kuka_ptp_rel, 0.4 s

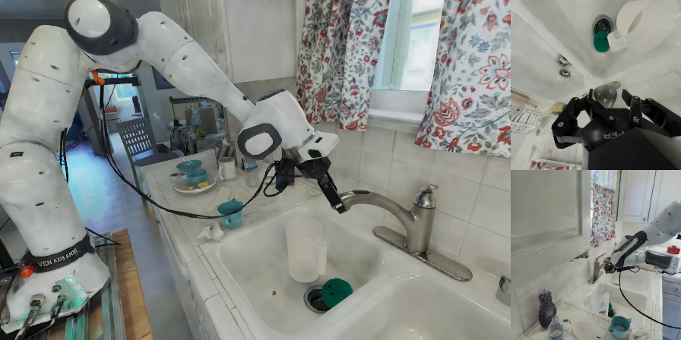R joints 12 30 -33 -116 30 170 -5, 652 -286 166, 40 -30 -87, 60 80 0, 70. Camera 171 -684 532, 46 80 -39, 85 -52 -8

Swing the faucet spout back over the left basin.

PTP_REL {A1 6.98, A2 -6.88, A3 -7.10, A4 -5.52, A5 -4.54, A6 -1.50, A7 2.01}
GRIP(87.6)
